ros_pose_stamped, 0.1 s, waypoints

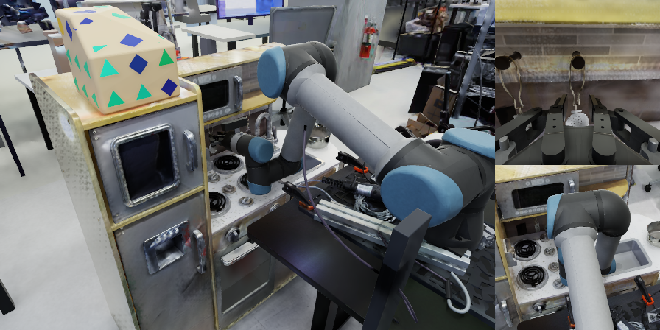R 786 76 142, 97 -7 -22, -7 -100 0, 30. Camera -151 709 703, 65 -55 -52, -64 -77 0
pose: {position: {x: 0.7859, y: 0.0764, z: 0.1423}, orientation: {x: 0.780, y: -0.026, z: 0.625, w: 0.022}}
gripper: {position: 0.0302}

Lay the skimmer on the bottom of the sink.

pose: {position: {x: 0.7840, y: 0.0780, z: 0.1357}, orientation: {x: 0.784, y: -0.027, z: 0.619, w: 0.022}}
gripper: {position: 0.0295}
